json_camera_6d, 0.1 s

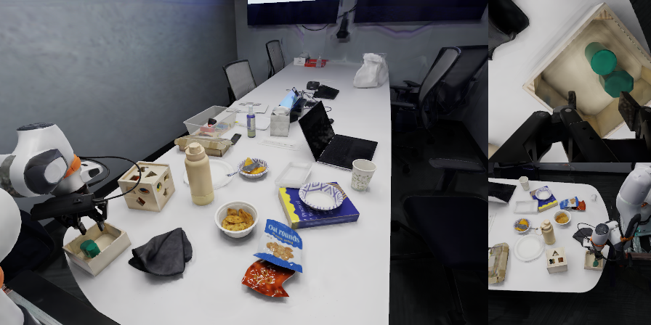R -466 205 734, 4 84 54, -96 18 -21, 46. Camera 649, -4 -85 -53
{"arm": {"position": [-0.466, 0.205, 0.734], "rotation": [0.276, 0.514, -0.812, -0.960, 0.179, -0.213], "gripper": 0.046}}

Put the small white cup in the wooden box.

{"arm": {"position": [-0.394, 0.182, 0.722], "rotation": [0.051, 0.526, -0.849, -0.998, 0.058, -0.024], "gripper": 0.048}}
